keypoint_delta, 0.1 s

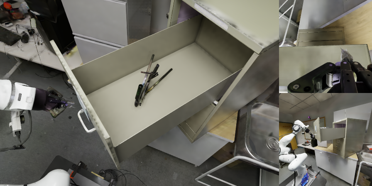R -259 608 354, 58 76 30, -46 0 89, 0. Camera 1104, 1 83 56, 100 -1 0

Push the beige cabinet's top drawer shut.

R516501507502500498497500505
